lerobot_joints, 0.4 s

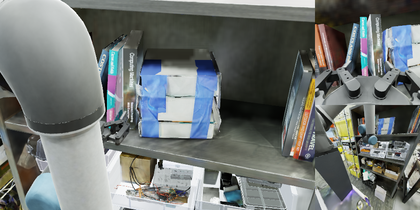R joints -211 -36 123 -276 -51 13, 610 -31 93, 98 13 12, 15 -98 -14, 85. Camera 45 -403 460, 82 34 -47, 38 -92 0
{"j1.pos": -211.0, "j2.pos": -36.0, "j3.pos": 123.2, "j4.pos": -275.7, "j5.pos": -51.5, "j6.pos": 13.3, "grip.pos": 100}

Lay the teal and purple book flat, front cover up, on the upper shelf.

{"j1.pos": -211.1, "j2.pos": -28.9, "j3.pos": 120.7, "j4.pos": -284.2, "j5.pos": -49.0, "j6.pos": 15.2, "grip.pos": 100}
